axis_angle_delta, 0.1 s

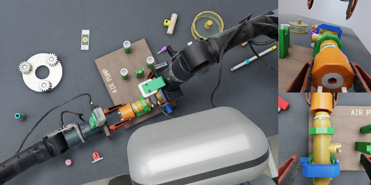R 310 -19 150, -7 42 -91, 98 18 1, 74. L 278 89 79, 16 -99 -1, -97 -16 19, 43. Camera 166 75 1037, 17 -5 -98, -26 -96 0

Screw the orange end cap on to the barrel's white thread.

right position: 0.0 0.0 0.0; gripper: 7.5
left position: 0.2 -0.1 0.2; rotation: -0.77 0.20 0.61 0.1; gripper: 0.0
